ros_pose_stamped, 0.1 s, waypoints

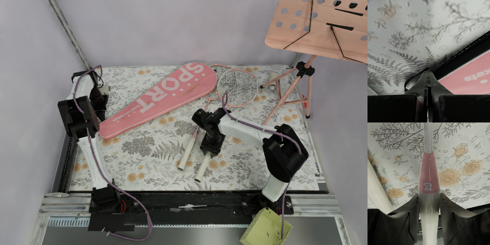R 201 -82 59, 9 -3 -100, -40 -91 -1, 26. L 401 426 24, -2 -1 -100, 0 -100 0, 0. Camera -175 -1 955, 51 3 -86, 1 -100 -3
right_pose: {position: {x: 0.2005, y: -0.0824, z: 0.0592}, orientation: {x: 0.977, y: -0.206, z: 0.046, w: 0.005}}
right_gripper: {position: 0.0257}
left_pose: {position: {x: 0.4005, y: 0.4264, z: 0.0239}, orientation: {x: 1.000, y: 0.001, z: -0.012, w: 0.002}}
left_gripper: {position: 0.0000}

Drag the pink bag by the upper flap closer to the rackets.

right_pose: {position: {x: 0.2007, y: -0.0823, z: 0.0592}, orientation: {x: 0.978, y: -0.205, z: 0.042, w: 0.006}}
right_gripper: {position: 0.0000}
left_pose: {position: {x: 0.3709, y: 0.4042, z: 0.0336}, orientation: {x: 1.000, y: 0.003, z: -0.005, w: 0.004}}
